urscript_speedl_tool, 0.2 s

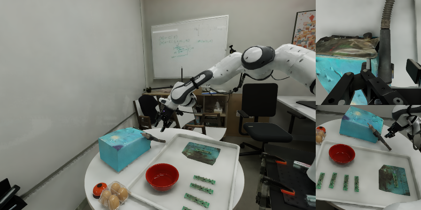R -15 435 955, -50 87 -7, 62 29 -73, 60. Camera 590, -1 27 96, 100 5 0

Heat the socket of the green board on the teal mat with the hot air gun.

speedl(in_tool([0.033, -0.002, 0.094, 0.01, -0.01, -0.01]), a=5)
rq_move(109)
